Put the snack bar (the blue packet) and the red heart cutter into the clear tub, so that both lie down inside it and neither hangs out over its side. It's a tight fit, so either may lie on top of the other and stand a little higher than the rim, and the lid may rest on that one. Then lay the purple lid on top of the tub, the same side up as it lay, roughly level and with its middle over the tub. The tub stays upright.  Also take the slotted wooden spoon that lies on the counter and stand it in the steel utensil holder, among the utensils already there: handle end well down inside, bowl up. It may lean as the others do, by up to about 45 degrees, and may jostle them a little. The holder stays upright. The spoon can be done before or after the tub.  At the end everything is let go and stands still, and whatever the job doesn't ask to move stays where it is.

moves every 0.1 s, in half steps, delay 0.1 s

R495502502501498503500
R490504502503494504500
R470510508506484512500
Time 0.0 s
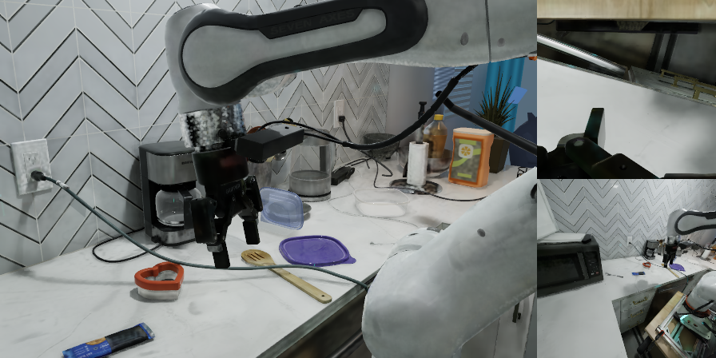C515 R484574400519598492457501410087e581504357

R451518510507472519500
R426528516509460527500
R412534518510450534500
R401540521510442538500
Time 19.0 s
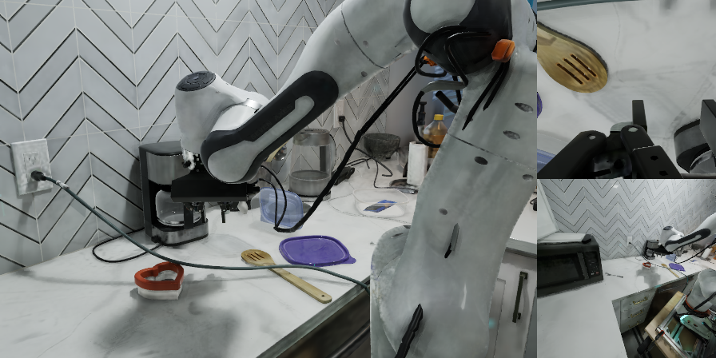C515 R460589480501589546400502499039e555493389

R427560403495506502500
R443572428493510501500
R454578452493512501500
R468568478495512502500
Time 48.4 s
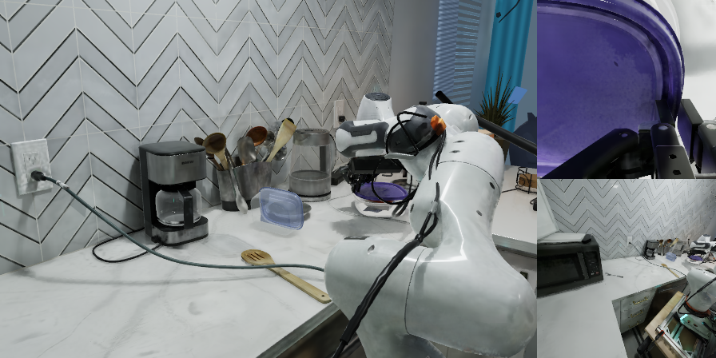C515 R565605597497590543400501491018e573546448

R500498496498502499508
hold
hold
hold
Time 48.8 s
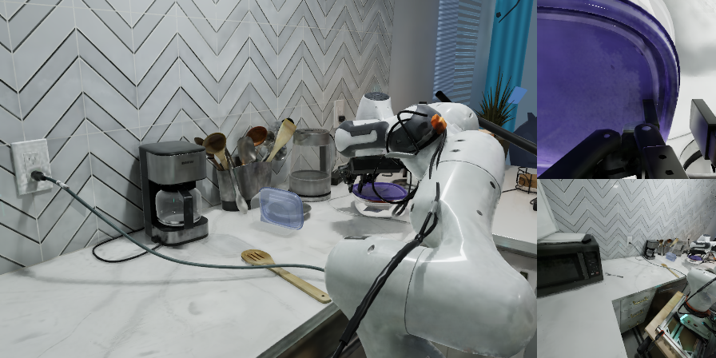C515 R564605596497590543400501491026e573545448

hold
hold
hold
hold
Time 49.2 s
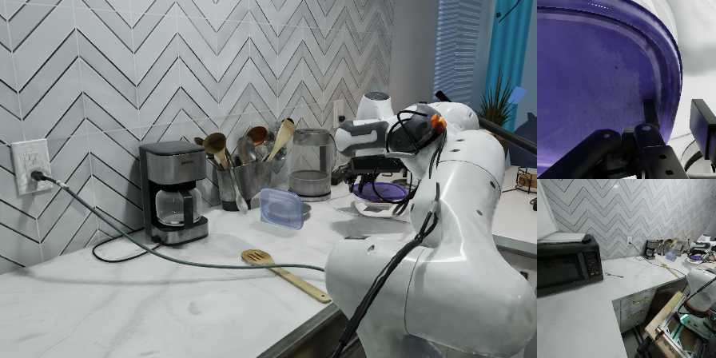C515 R565605596497590543400501492026e573545448

hold
hold
R497494501
R497488501
R491468491497498501533
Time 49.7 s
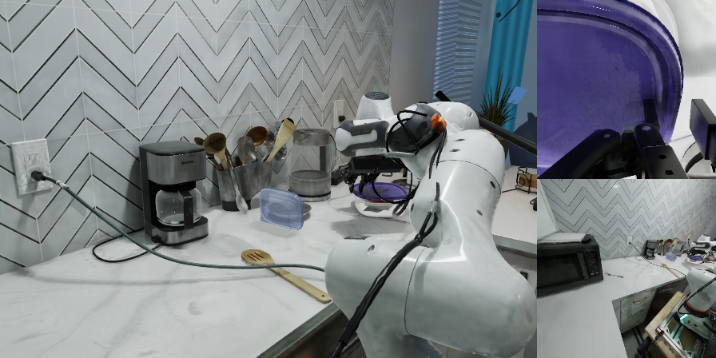C515 R565605596498591542400501492026e572544448

R484448481496496500533
R464424454491492500531
R445408429486488502522
R423410392479482503513
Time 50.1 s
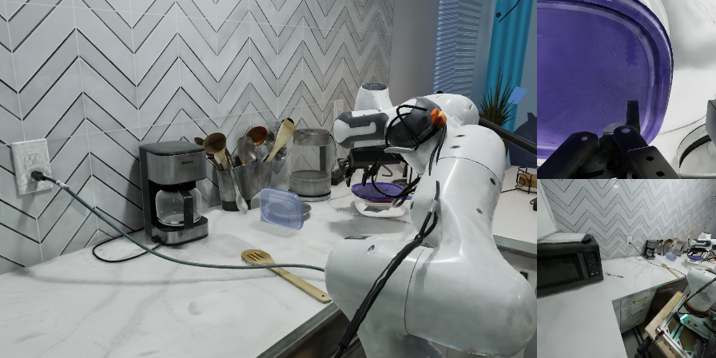C515 R562596592499592539401503490055e572539445

R411416366475478501505
R404440345471474500500
R401462333469472496500
R399490327469470496500
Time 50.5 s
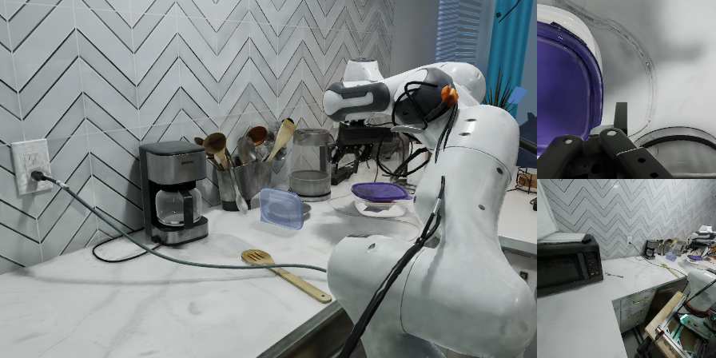C515 R549585573497597526402502481059e572526437

R396506328469470494500e509428425
R398520329469470494500e509438431
R396524333471470495500
R396526337473472496500
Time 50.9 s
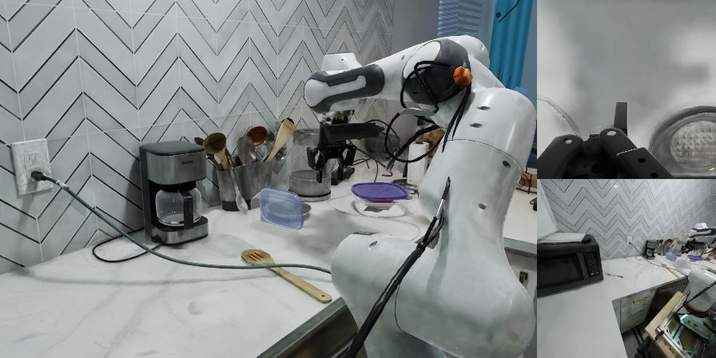C515 R534588548501600508406503467059e572516428

R395524339474474494500
R394524341475474492500
R395522343475474492500
R396526348477474491500
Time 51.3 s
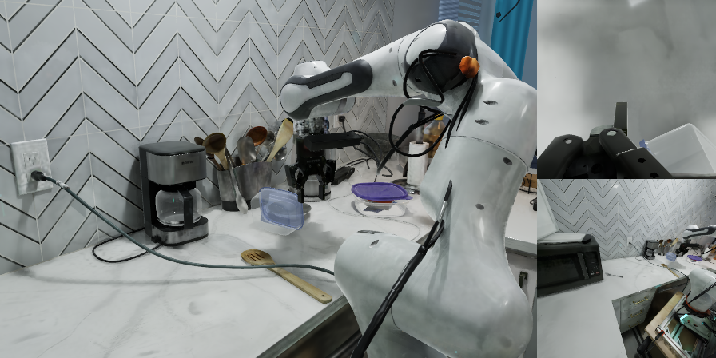C515 R519595523507599492411503455059e569510422

R397530355479476492500
R403542369481478493500e484486488
R409552381484480497500e487496500
R421556411488484501500
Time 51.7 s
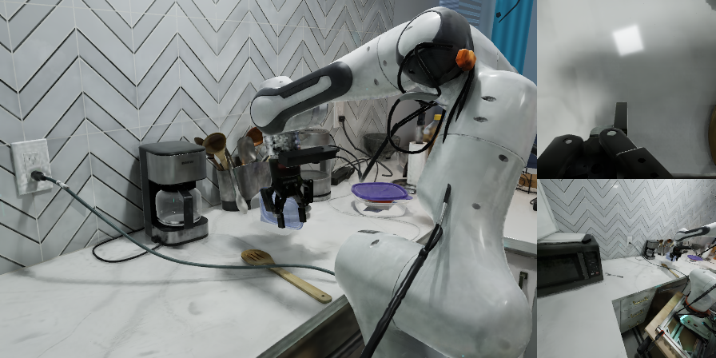C515 R507604501518597482417505445059e565507420

R429554435491488505500
R442536468497492507500
R451524492501494512500
R457508511505496513500
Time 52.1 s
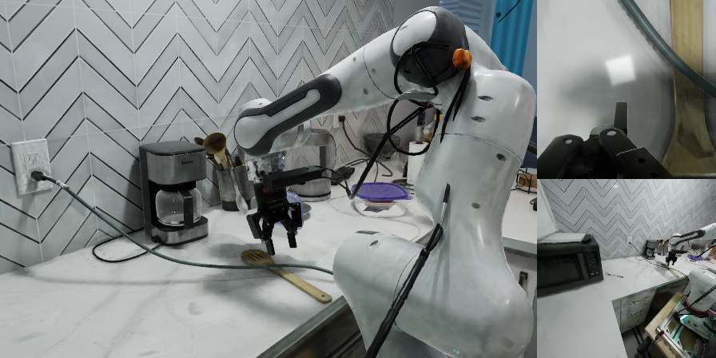C515 R502613489522595477419505442059e563506420

R461496521505496513500
R462490524505496513500
R461488526505496513500
R459488525506496514500
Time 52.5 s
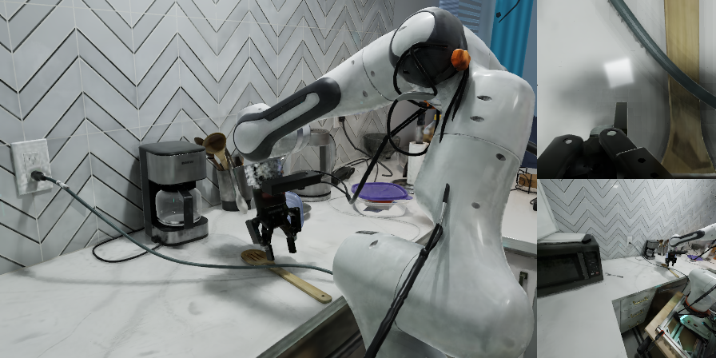C515 R502614489522595476419505442059e563507421

R459486525506496514500
R465486521503496512500
R475488515502496510500
R482490509499496506500
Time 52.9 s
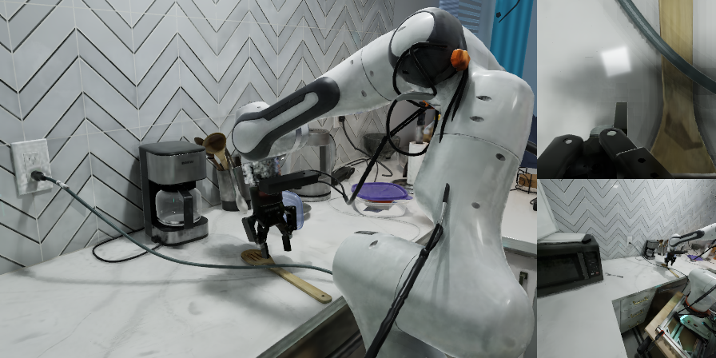C515 R498613491519596479419503442059e563507421

R491494505499498506500
hold
hold
R505500498
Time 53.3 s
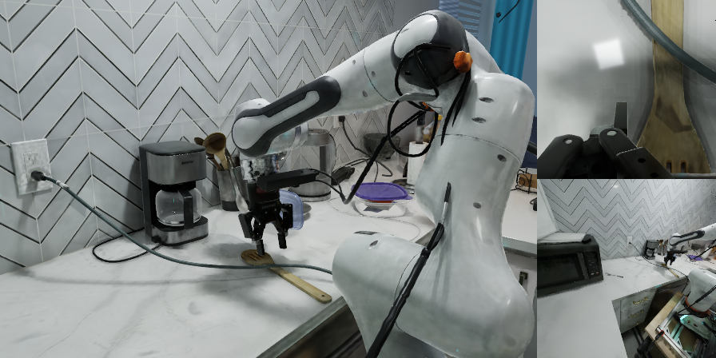C515 R496612492516596479419500441059e564508422

R508500497
R508498497
R506498496
R506500496
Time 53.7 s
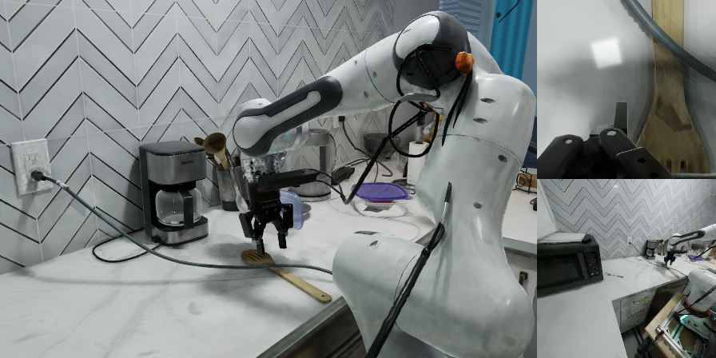C515 R497612492515597479419500441059e565508422

R504502495
R504504495
R504502495
R504502495
R504500497
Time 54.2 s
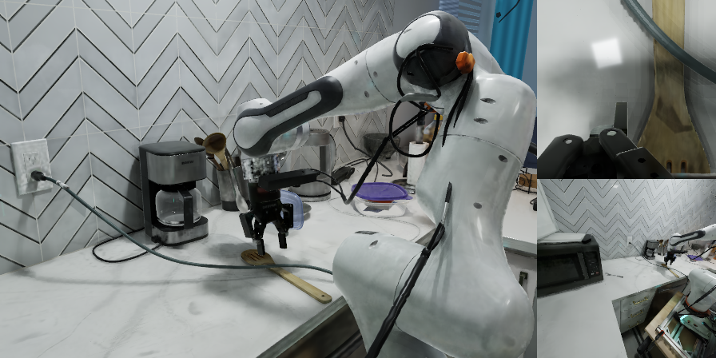C515 R497612492516596479419500441059e565508422

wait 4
R500504500
R497510501501498498500
R492526498
R487540498501496498500
R488550497
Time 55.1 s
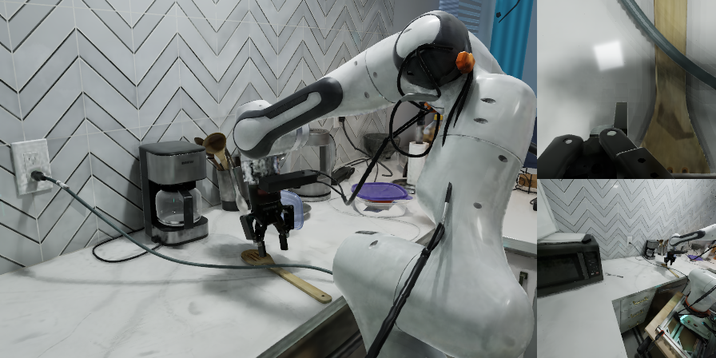C515 R498614491518596479420502439059e565508422

R490554497
R495546493
R498538490
R498528490500504504500
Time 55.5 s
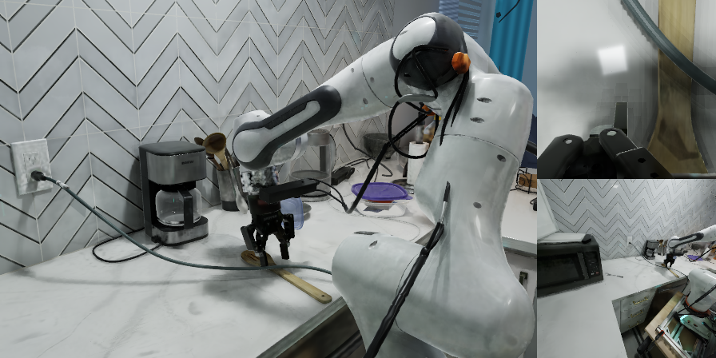C515 R498619489520596479422502438059e564509423

R496520494502504505500
R494514499502504505500
R490510502502504505500
R489508504502504505500
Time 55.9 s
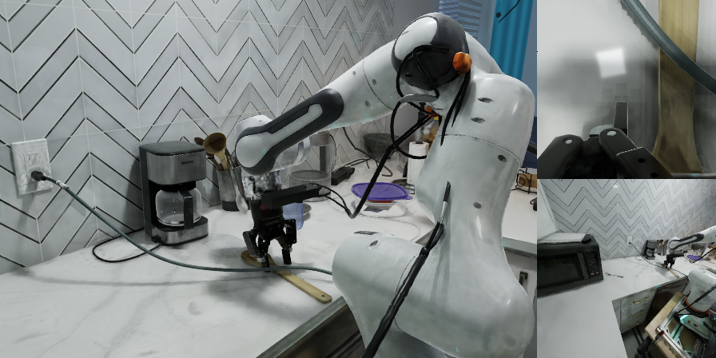C515 R500621487520596478422502438059e565509423

R488506503502504505500
R488506503502504505500
R490506502
R491506500501504503460
